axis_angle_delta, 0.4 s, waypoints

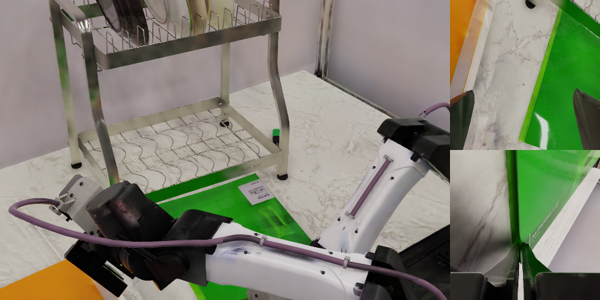R 117 10 16, 80 -25 -54, 55 -7 83, 2. L 217 319 170, 89 -11 -44, 15 -84 53, 84. Camera -481 626 826, 69 -48 -54, -57 -82 0

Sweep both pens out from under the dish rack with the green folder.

right position: -6.0 -0.2 0.8; rotation: 0.14 -0.06 0.99 5.7; gripper: 0.0
left position: 0.0 0.0 0.0; rotation: -0.37 0.81 -0.46 0.1
